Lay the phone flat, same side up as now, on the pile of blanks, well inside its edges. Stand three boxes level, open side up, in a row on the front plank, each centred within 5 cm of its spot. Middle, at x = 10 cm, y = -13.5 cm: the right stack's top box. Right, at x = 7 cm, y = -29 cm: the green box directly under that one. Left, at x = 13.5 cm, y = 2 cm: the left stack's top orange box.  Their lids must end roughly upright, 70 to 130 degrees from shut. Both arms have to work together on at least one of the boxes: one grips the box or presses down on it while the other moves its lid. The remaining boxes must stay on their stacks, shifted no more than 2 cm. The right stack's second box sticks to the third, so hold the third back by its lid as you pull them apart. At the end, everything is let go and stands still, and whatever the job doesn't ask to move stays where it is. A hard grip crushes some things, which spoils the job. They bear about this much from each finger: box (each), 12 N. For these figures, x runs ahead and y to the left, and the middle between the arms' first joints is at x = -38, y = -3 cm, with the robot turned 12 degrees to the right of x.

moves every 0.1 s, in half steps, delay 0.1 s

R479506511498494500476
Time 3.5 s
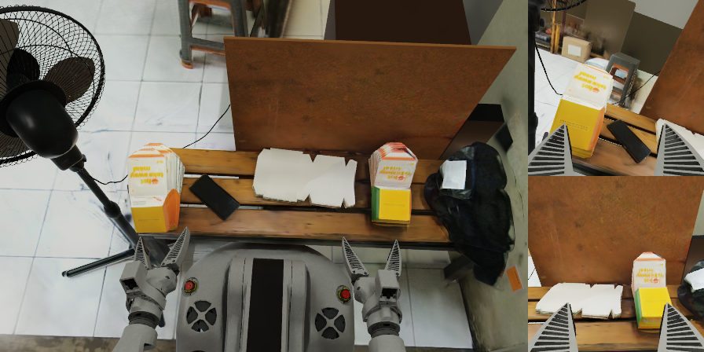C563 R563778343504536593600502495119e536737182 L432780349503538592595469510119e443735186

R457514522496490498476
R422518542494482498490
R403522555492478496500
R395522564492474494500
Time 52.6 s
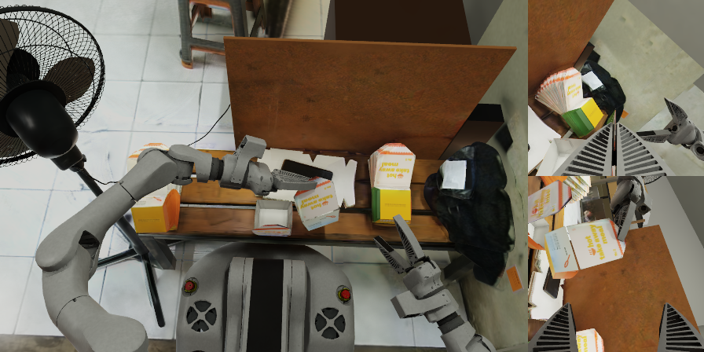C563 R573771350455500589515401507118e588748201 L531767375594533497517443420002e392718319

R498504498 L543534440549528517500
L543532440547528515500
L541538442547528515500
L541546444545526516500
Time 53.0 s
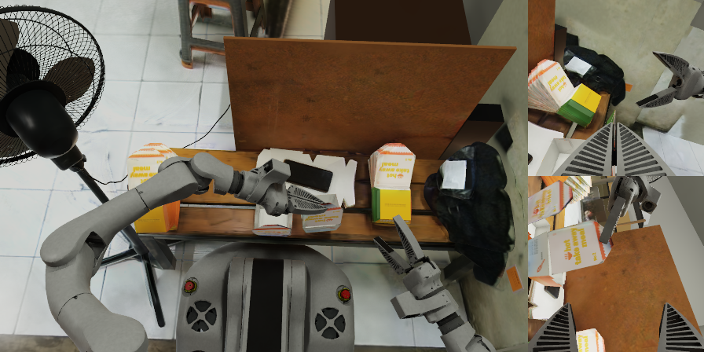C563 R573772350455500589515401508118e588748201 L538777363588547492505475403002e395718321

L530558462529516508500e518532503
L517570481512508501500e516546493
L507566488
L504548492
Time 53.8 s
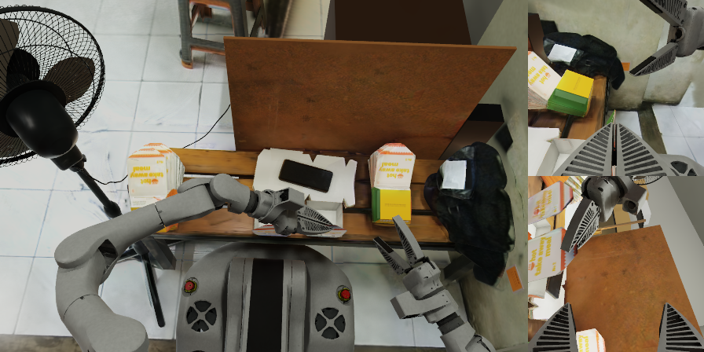C563 R573772350455500589515401508118e588748201 L542793357584554493496492400002e399725322

L500502498500500500525
L500502498500500500525
L500502498500500500514
hold
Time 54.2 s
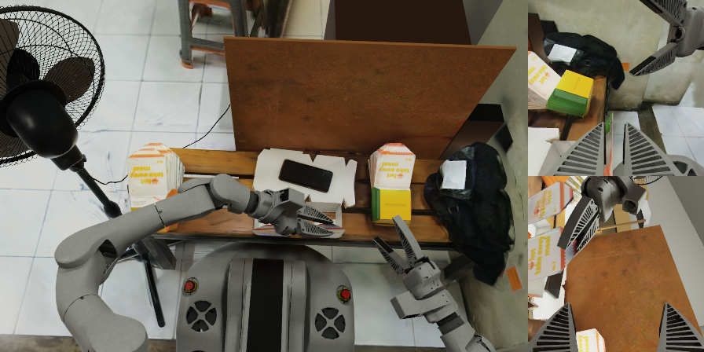C563 R573772350455500589515401508118e588748201 L542793356584554493496492400025e399725322

hold
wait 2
L478486501
L456470504
L420452504506496506540
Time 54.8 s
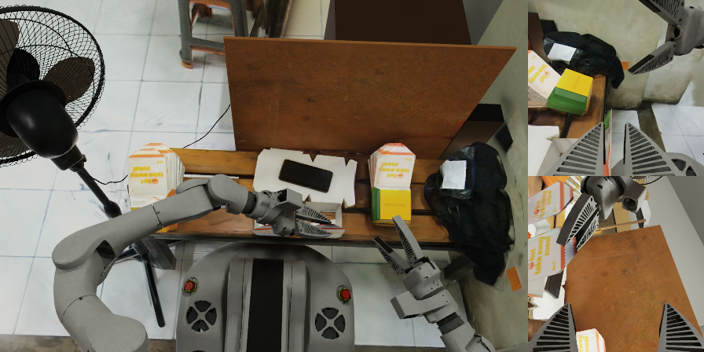C563 R573772350455500589515401508118e588748201 L540793356584554493496492400026e396723320

L394444500513492511540
L371448493519488519540
L361452490523486525540
L357460486526486529540e424418392
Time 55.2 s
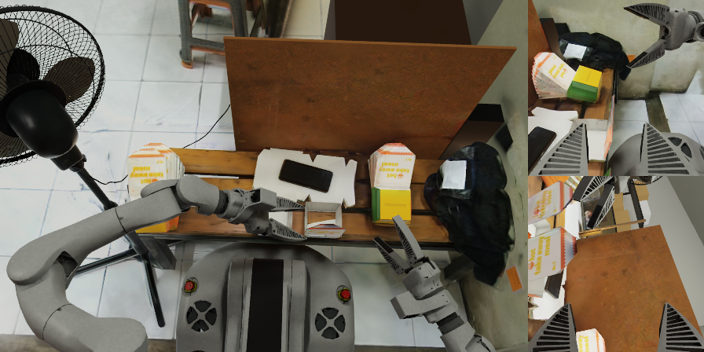C563 R573772350455500589515401508118e588748201 L519781356579561504502503400082e381711308

L355464486526484529529e437414379
R491498511488494507460 L352494472522484531514
R479494519479490515460 L348504474522482539505
R483496513486492507460 L400530465509488522500e482544389
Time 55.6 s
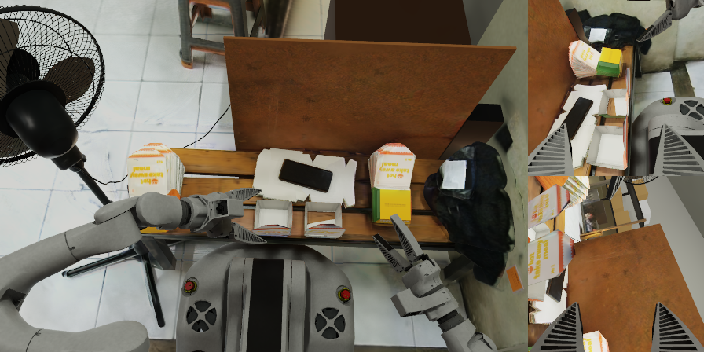C563 R572772351453503588520403514087e591746203 L493770357566571526509526404118e370697287

R473494522473486514462 L377544453513486525500e476614363
R460488540454478529470 L335548451524480533500e476636319
R443490547446470531494 L287558454532468540500e477628267
R441492547444468529500 L237566458541458546500e486594216
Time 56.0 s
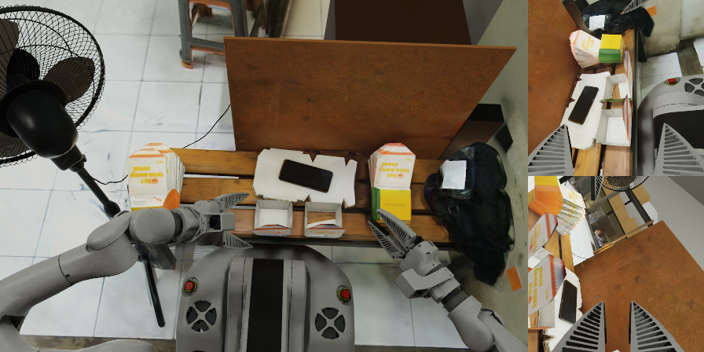C563 R565769358442514580533414539033e604738212 L486772354559573533505538407118e368704275

R441492547444468529500 L198576465545448556500e498548184
R441490549444468531500 L162588467552442563500e512494171
R439488551444470531500 L144600472556440573500e519450198
R439478557446470529500 L138610472559440581500e522424248
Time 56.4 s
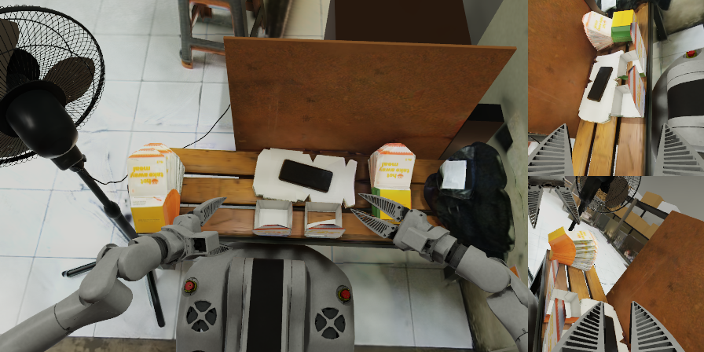C563 R554767366422525558540449576035e619726235 L469777355548570553511555417118e367716254

R437462564446474529500 L152614477561444585500e518428321
R428430582438476539500e460624650 L184612475557450583500e512456397
R401404596425476552500e440632684 L268596479540468566500e508484460
R359386596411472563500e422622719 L355572492524482543500e502508502
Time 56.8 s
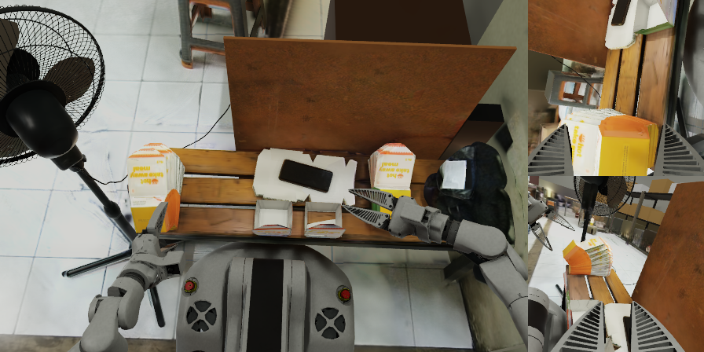C563 R551773371416531545539476589035e619729251 L427791359507559581508580441118e368714234

R319366594402470570500e413594741 L450542497503494514500
R293348590396470572500e404560754 L487504511
R280338582393474566500e401526746 L492502502
R284336572395480558500e398500726 L492502500
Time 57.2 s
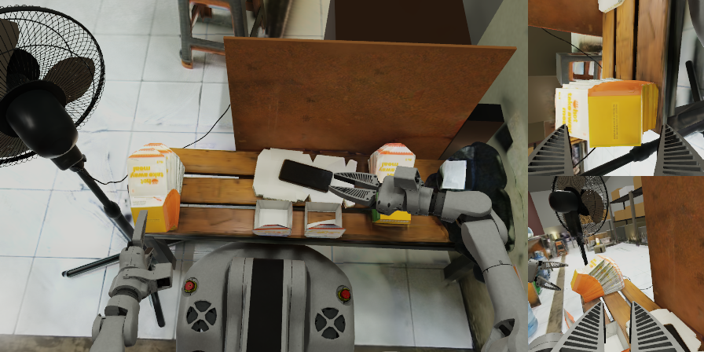C563 R538769383408523532537526589035e611743271 L416798358497554584500584446118e368715234

R297350561398488546500e398484692 L492504500
R317376552402496533500e397478662 L492504500
R336402537409500523500e397480632 L494502500
R355426524419502515500e401482602 L496502500
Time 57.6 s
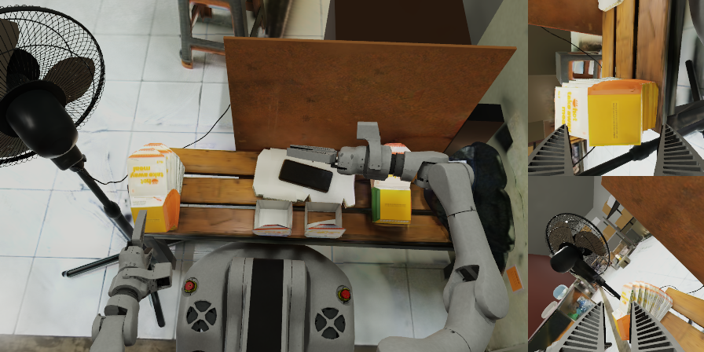C563 R509749395403511521521579557035e596743299 L415798358496554584500584446118e368715234

R395450516442502509500e430484566
R423464512454502505500e456486542
R456482508476500501500e477488523
R486492509494502498500
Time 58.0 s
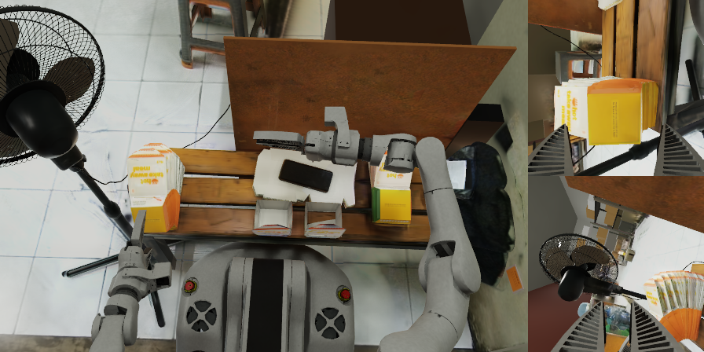C563 R491741397402511518516596525035e585741310 L415798358496554584500584446118e368715234

R498494506
R502500506
R502502506
R502502506
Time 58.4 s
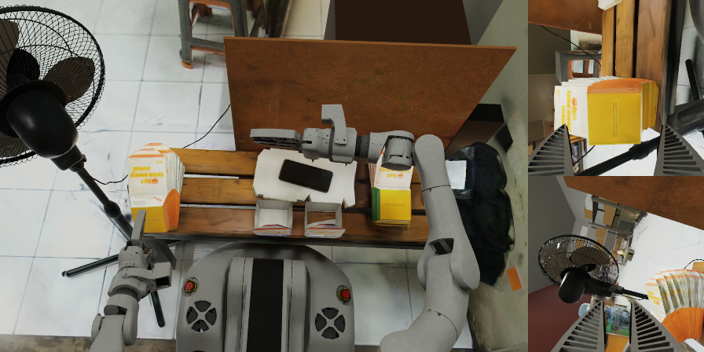C563 R490740398402512518516596523035e585741311 L415798358496554584500584446118e368715234

R502502506
R502502504
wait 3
L499510514500500500496
L498518530
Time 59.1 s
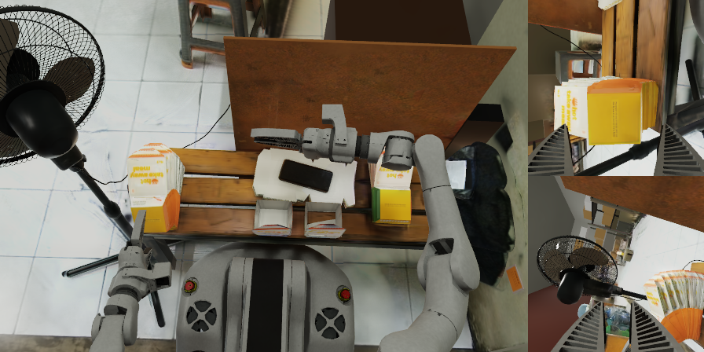C563 R490740398403512519516596523035e584741311 L415799358496554584500584445118e368715235

L495522552
L496526564504498500500
L495514560
L495500552
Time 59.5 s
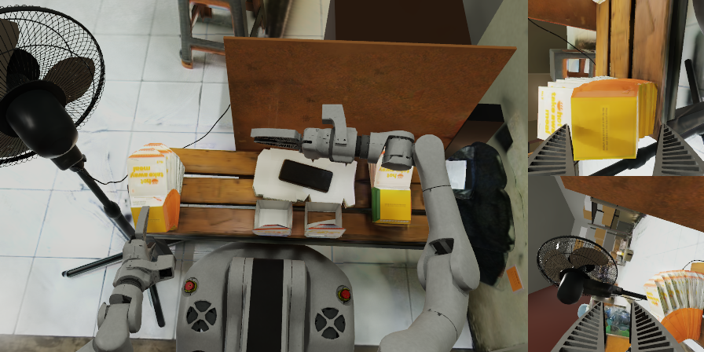C563 R490740398403512519516596523035e584741311 L414806366496555583501583445115e368720243

L498496528
L499494512
L500496504
hold
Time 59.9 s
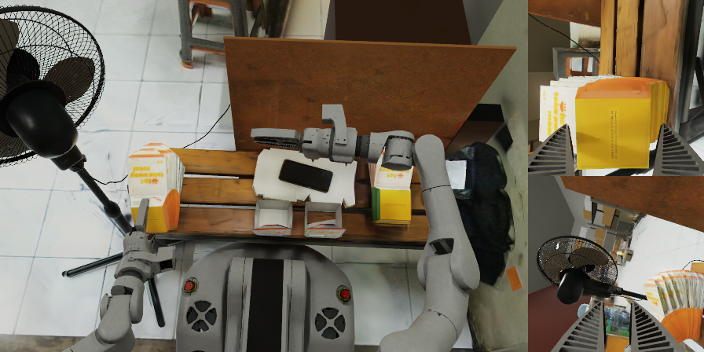C563 R490740398403512519516596523035e584741311 L414806371495554584501584446115e368723247

hold
L502498502
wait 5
L500500500500500500479
L500500500500500500479
L500500500500500500493
hold
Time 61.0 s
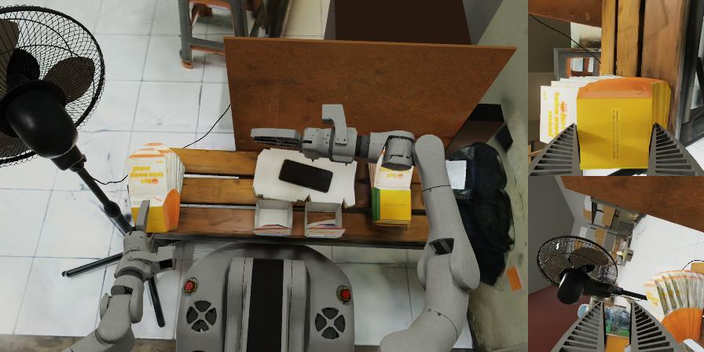C563 R490740398403512519516596523035e585741311 L414806371495554584501584446097e368723247

hold
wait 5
L502494492
L501490484
L504478466
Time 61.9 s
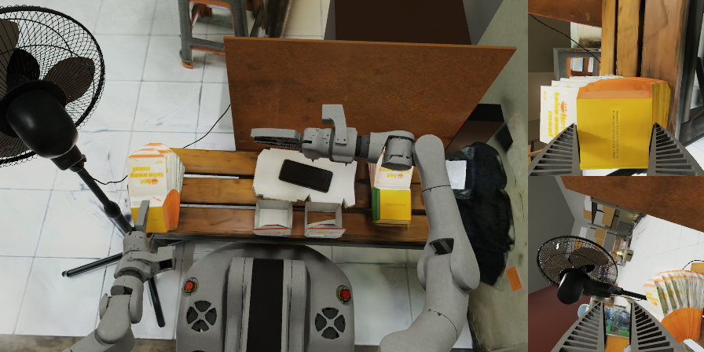C563 R490740398403512519516596523035e585741311 L414806370495554584501584446097e368722246

L503470450
L503478446
L501484450
L500490472
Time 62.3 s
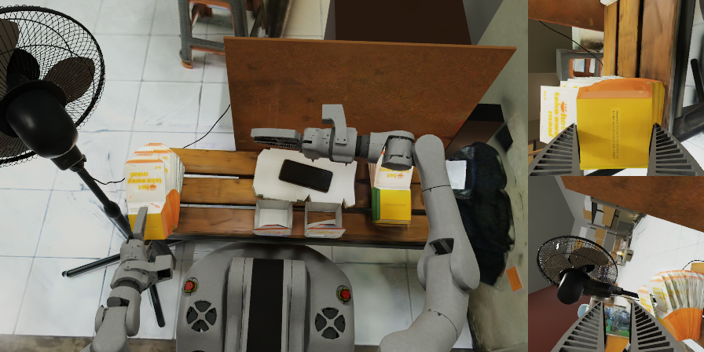C563 R490740398403512519516596523035e584741311 L414800362495553585501585447097e368718239

L501500488
hold
L502496500
L502496500
L502496500
L502496500
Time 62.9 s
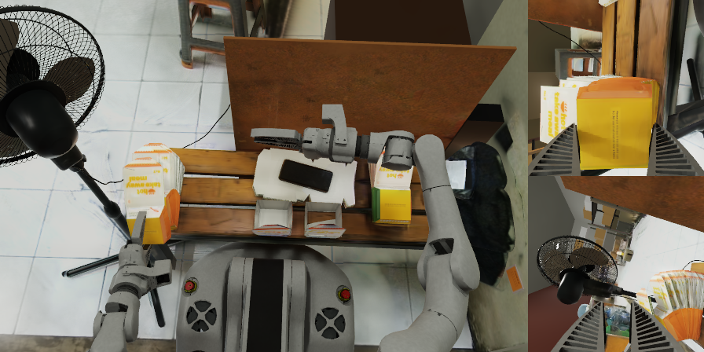C563 R490740398403512519516596523035e584741311 L414800360495554584501584446097e368716237

hold
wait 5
L510476497502506498500
L520452495504512498500
L548440493508528496500
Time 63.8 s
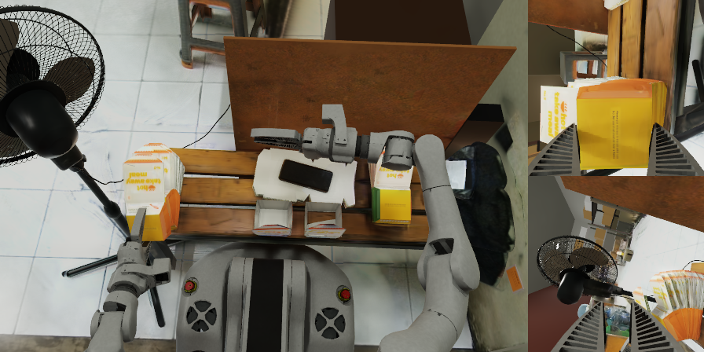C563 R490740398403512519516596523035e584741311 L415794361498552586500586448097e368713234

L568430500512540491500
L575462512513548489500
L574484530515550489500
L573490546517552489500e483512559
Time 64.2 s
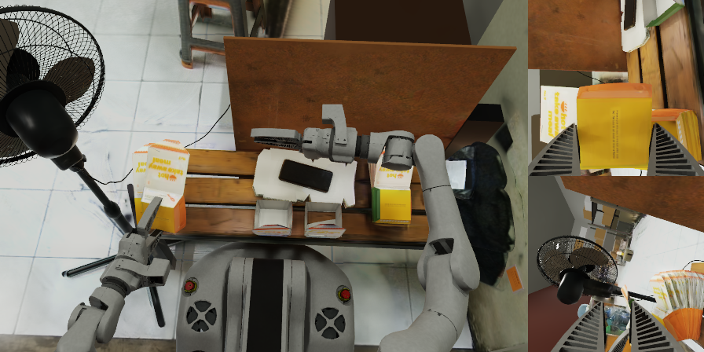C563 R490740398403512519516596523035e584741311 L429781364526541587491591460097e369704227

L577484556520554491500e481520595
L573480560520552491500
L575478560520552491500
L559480551516540493500
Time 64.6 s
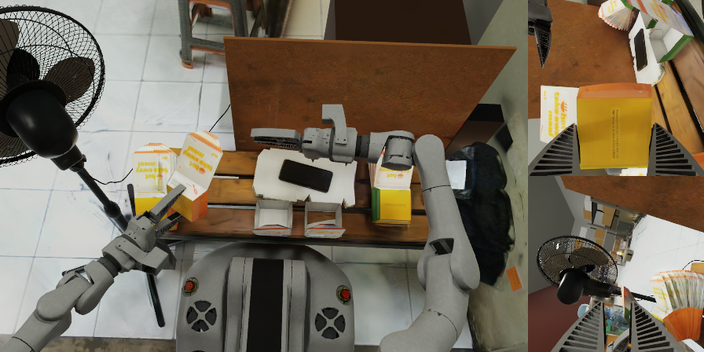C563 R490740398403512519516596523035e584741311 L444779374559526576486596477097e366706244

L542482542512530495500
L523490525506516498500e507502556
L507492514e501510510
L499480514
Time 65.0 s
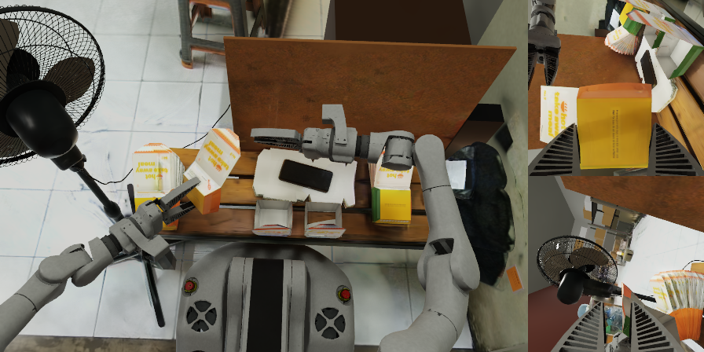C563 R490740398403512519516596523035e584741311 L452778379573520565486598485097e367705264

L498492506
hold
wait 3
R476502503
R454504509502500498500
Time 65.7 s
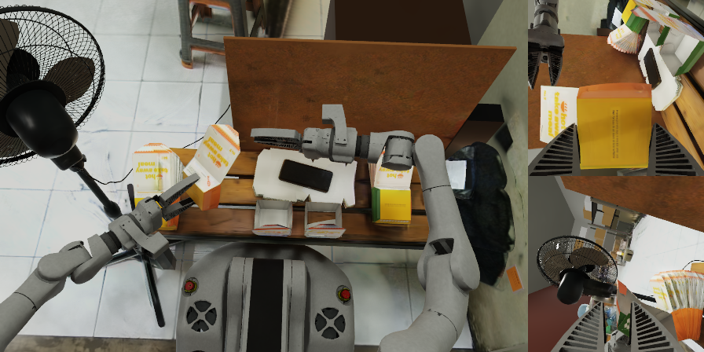C563 R489740399403512519517596523035e584741311 L452776380573520566486598487097e367706263

R430506508 Le497522482
R416506511502498498500e475496515 Le497530476
R426504508e481492515 L502488504
R449490511
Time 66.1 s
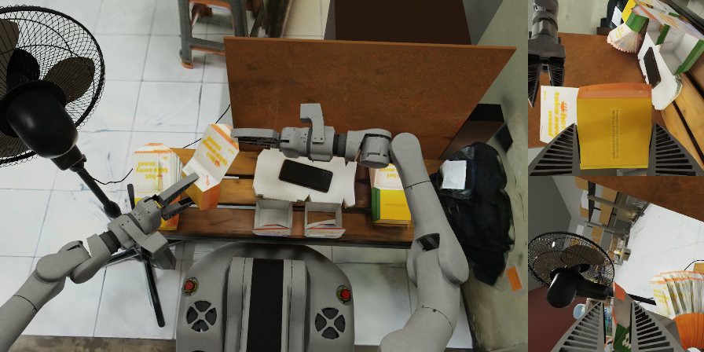C563 R476743400403515519519595524035e579742313 L451776381573520566486598486097e366709261

R478492507498500504500 L508502498502500498500
R502500504492502506500 L510500499506502496500e501548482
R524502505487502513494 L516494505509502489500e503562488
R534510504481504517494 L521474515515502483500
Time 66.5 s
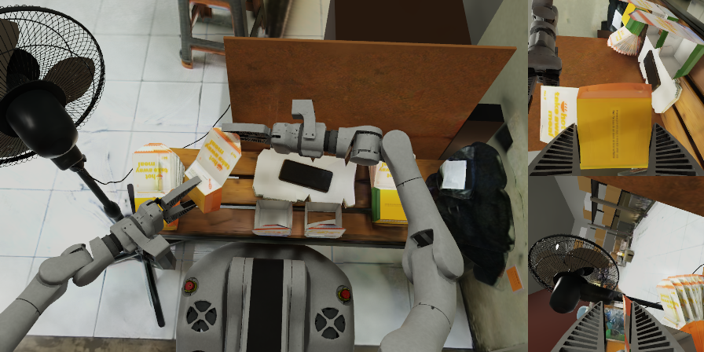C563 R473741402403511519515596522034e578741314 L453778379574517565488599488097e367713260

R542512504475506523488e515512483 L527472517517504481500
R548516503473506526492e517512483 L533474514517506481500e515576511
R553522509475506525500 L535468518521506481500e520586507
R548518503475506527500 L539466516521504477500
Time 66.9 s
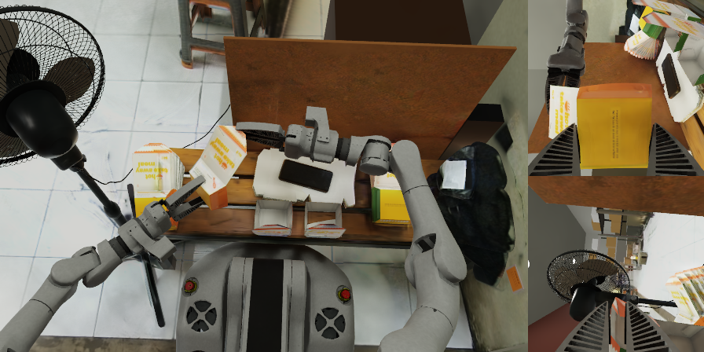C563 R481741404403498522500600507020e579743312 L458775380577501564500600499097e369724262

R538520498477506525493 L539470516517504479500
R534522494479504523493 L539474514515506481500
R526516495485502517500 L533480512511506487500
R518512497489502513500e511504489 L527482511507504490500
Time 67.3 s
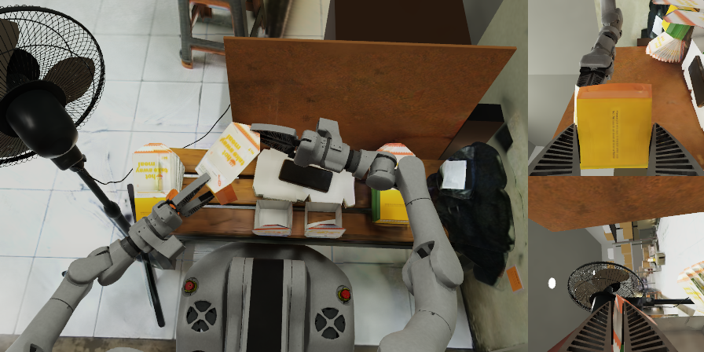C563 R489744405405486527483598494013e579747309 L463771381578484561513599510097e373736265

R508508496492502508500e514500491 L522490505504502494500
R510500505 L518498503
R504498502 L516500501
L516500501
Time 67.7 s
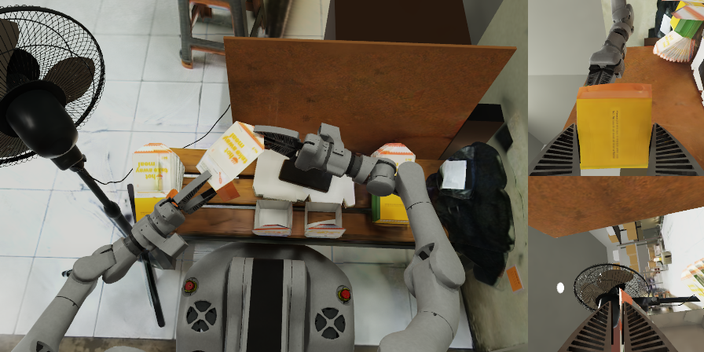C563 R490744404406482528479597490013e580748308 L464769382577480560516598512097e374739266

L516500501
L516500501
L512500501
L508500500
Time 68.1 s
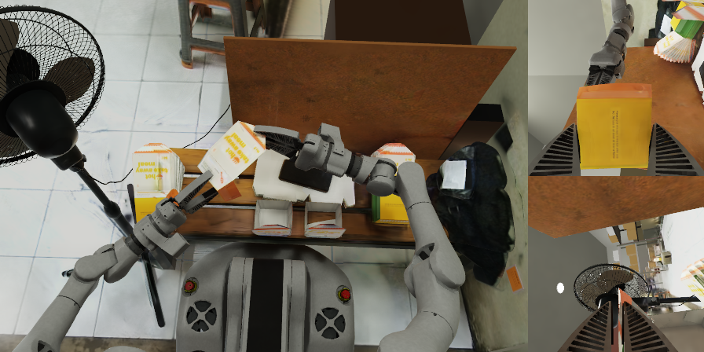C563 R490744404406482528479597490013e580748308 L465769382577480560516598512097e375739267

L506500498
L504500498
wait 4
R500500498500498500492
R500500498500498500492
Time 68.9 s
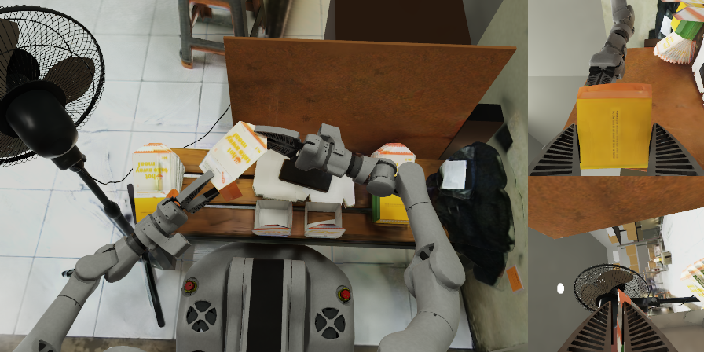C563 R490745404406482529478597489010e580748308 L466769382578480560516598512097e375739267

R496496500
R496496500
hold
hold
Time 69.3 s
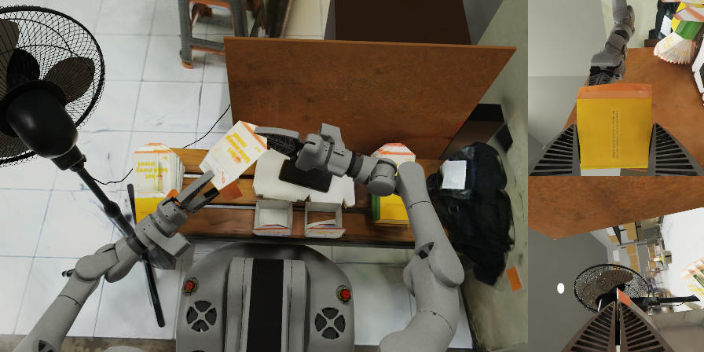C563 R490745404406482528478597489002e580748308 L466769382578480560516598512097e375739267

hold
hold
hold
hold
L500500500500500500523
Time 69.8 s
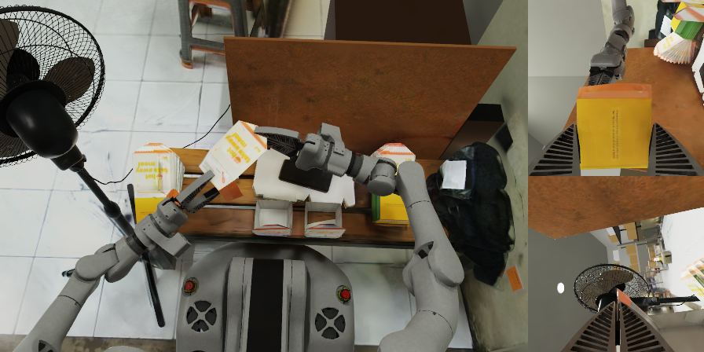C563 R490745404406482528478597489002e580747308 L466769382578480560516598512097e375739267

L500500500500500500523
L500500500500500500513
hold
hold
